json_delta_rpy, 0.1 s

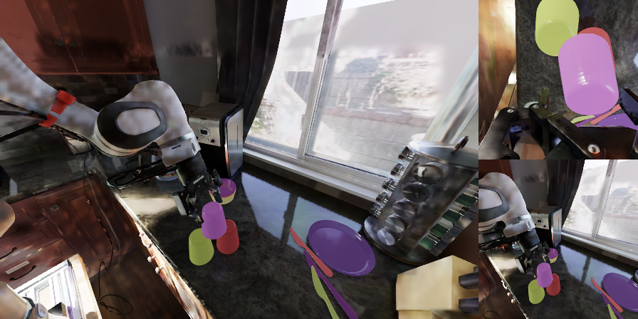R 413 -144 161, 6 -41 -91, 98 21 -3, 83. Camera 218 -415 504, 67 57 -48, 65 -76 0

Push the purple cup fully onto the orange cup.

{"arm": {"position": {"x": 0.3, "y": -1.0, "z": -1.7}, "grip": 0.95}}
